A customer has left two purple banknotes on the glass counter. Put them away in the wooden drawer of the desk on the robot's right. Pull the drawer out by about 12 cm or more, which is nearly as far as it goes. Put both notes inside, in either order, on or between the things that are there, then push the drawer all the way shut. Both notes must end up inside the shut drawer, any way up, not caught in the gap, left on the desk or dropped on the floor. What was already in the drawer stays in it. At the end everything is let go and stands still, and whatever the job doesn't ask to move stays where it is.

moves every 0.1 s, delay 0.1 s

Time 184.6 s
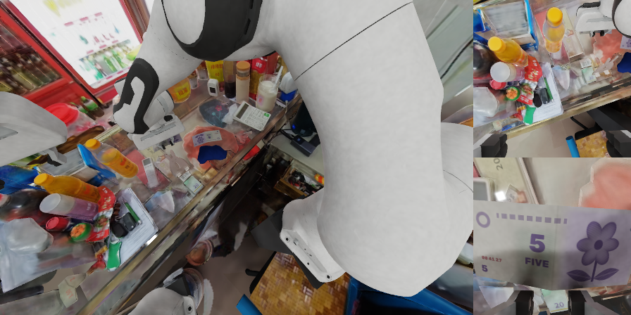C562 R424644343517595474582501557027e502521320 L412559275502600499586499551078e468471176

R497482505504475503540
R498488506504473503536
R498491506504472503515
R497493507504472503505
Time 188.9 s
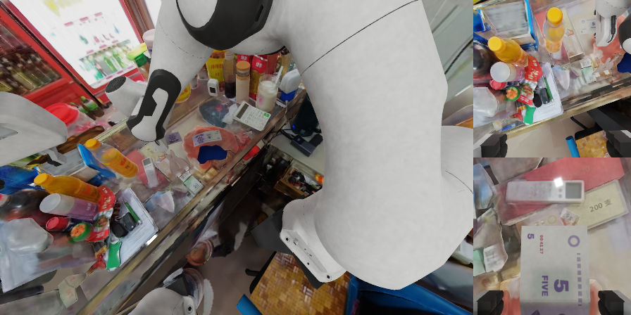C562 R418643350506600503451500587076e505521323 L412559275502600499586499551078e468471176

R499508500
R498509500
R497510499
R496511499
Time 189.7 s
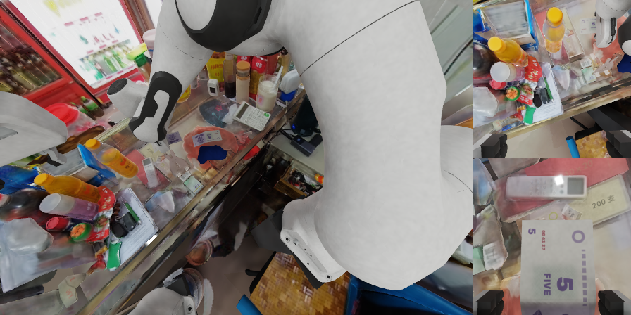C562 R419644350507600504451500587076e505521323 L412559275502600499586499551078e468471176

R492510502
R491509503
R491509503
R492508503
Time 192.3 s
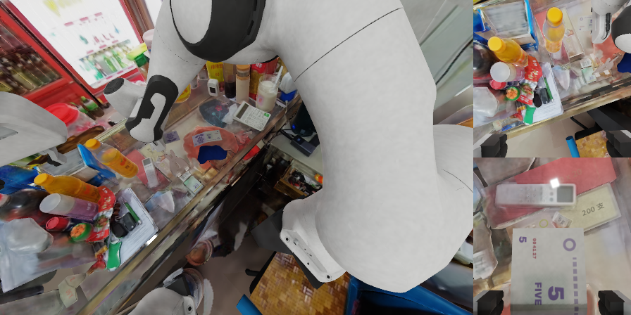C562 R414644352504600505452497587076e503524322 L412559275502600499586499551078e468471176

R502494498498499498500
R502494498498499498500
R502495498498499498500
R502495498
R502496498
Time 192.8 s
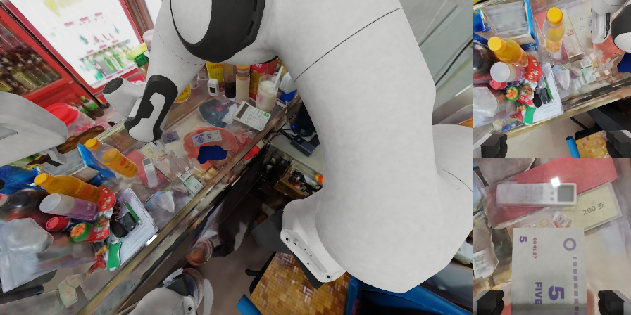C562 R414644352506600505451498587076e503524322 L412559275502600499586499551078e468471176

R502497499
R502497500
R502497500
R502498500
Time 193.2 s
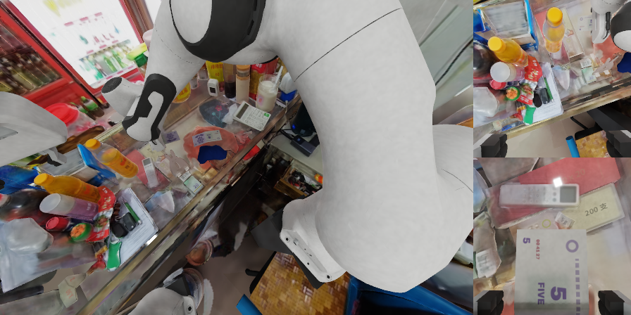C562 R414644352506600504451500587076e503524322 L412559275502600499586499551078e468471176

R502498500
R502499499
R502499499
R502500498
R502500498
R502500498
hold
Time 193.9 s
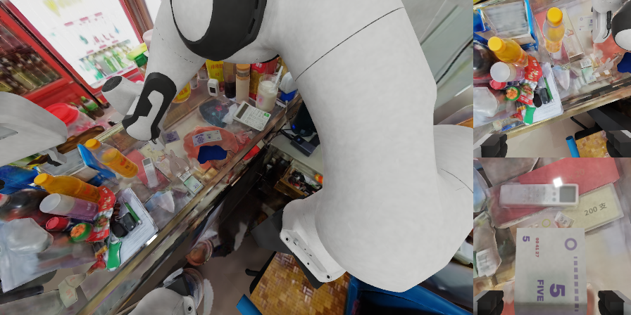C562 R414643352506600504451500587076e503524322 L412559275502600499586499551078e468471176

hold
hold
hold
hold
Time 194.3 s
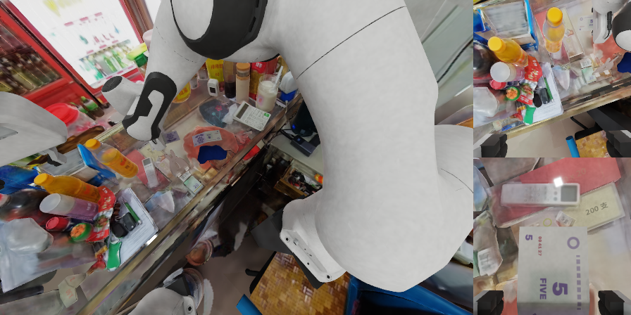C562 R415643352507600503451500587076e504524322 L412559275502600499586499551078e468471176

hold
R499502501
R498503502
R498504502
R498505502
R498507502
R498508502
R498510502
R498511502
R498513502
R498514502
R497513502
R497511503
R496510504
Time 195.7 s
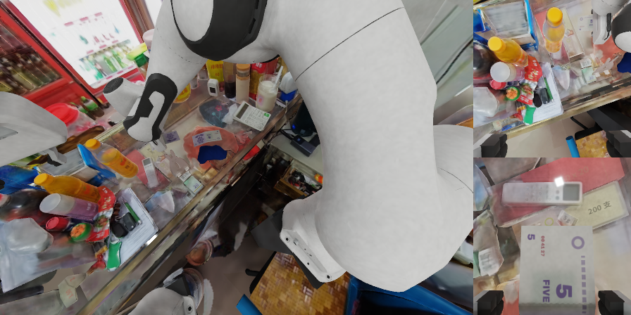C562 R415644351507600503451501587076e503524322 L412559275502600499586499551078e468471176

R496509505
R496509505
R496508505
R495507504
R495504503
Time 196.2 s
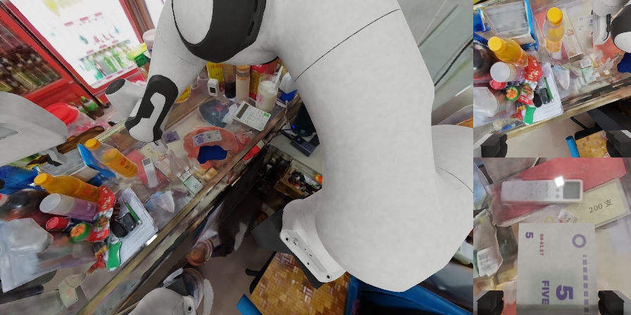C562 R416646352507600502451501587076e503525323 L412559275502600499586499551078e468471176

R495502502
R497500501
R498499500
hold
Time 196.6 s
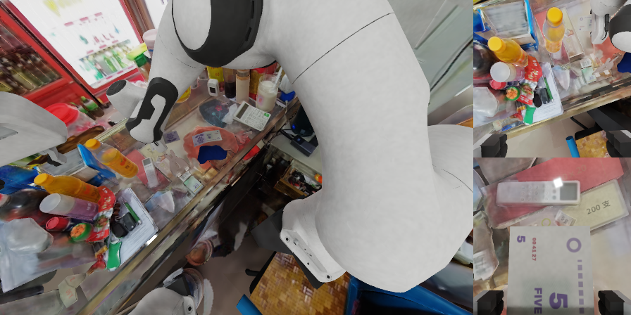C562 R414647352506600503452500587076e503527323 L412559275502600499586499551078e468471176

hold
hold
R502499501
hold
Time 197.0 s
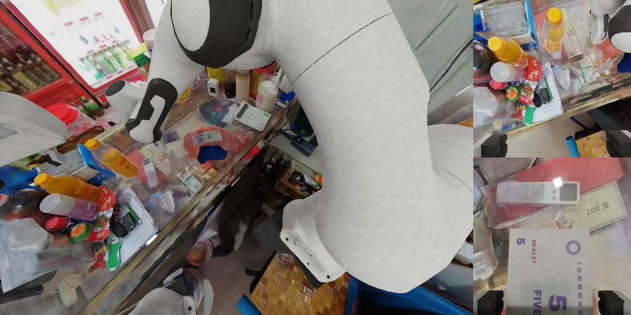C562 R414647352506600504451500587076e502527322 L412559275502600499586499551078e468471176

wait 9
R501499499500500500495
R501499499500500500495
R501499499500500500495
R501499499500500500495
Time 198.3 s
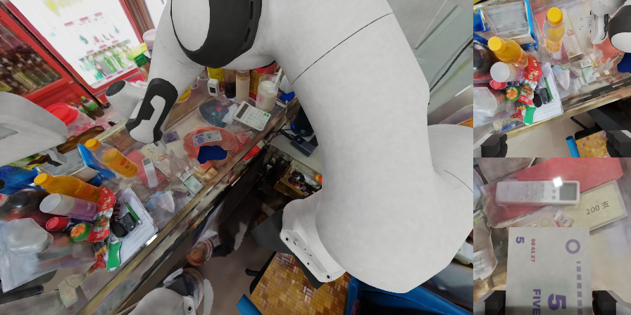C562 R414647352506600504451500587068e502527322 L412559275502600499586499551078e468471176

R501499499500500500495
R501499499499500500495
R501500499499500500495
R501500499499500500495
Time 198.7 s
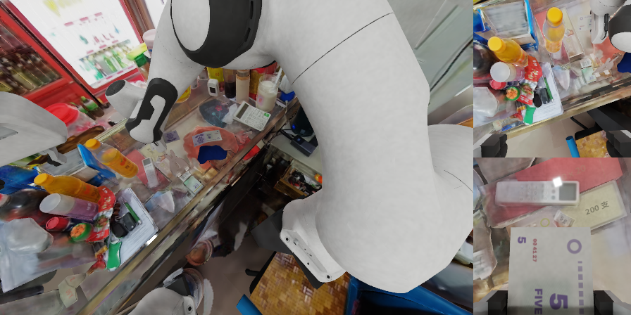C562 R414647352506600504451500587063e502527322 L412559275502600499586499551078e468471176

R501500499499500500495
R501488499499500500508
R501476499
R502455499
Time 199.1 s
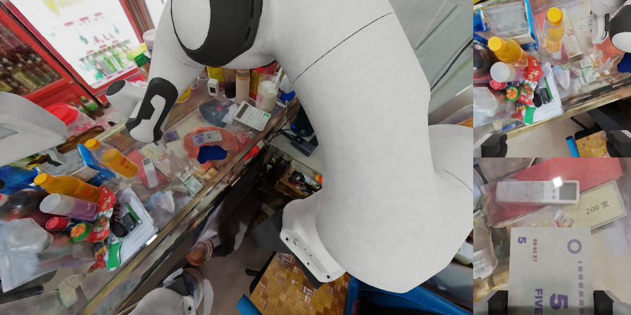C562 R414646353506600504451500587062e503525322 L412559275502600499586499551078e468471176

R505438498
R518432496
R530432494499501497500
R535446493498500496500
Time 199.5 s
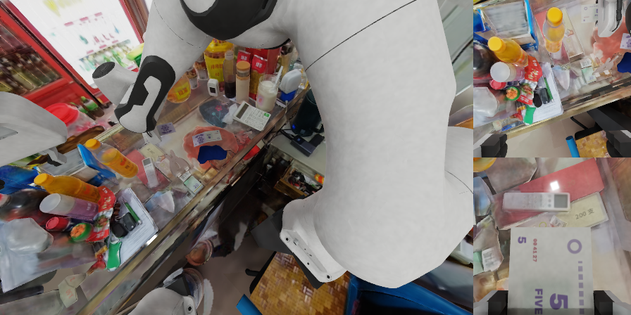C562 R414631354503600505451497587062e507516322 L412559275502600499586499551078e468471176

R536460492498500496500
R526477492497500497500
R516489492497500497500
R507496493497500498500
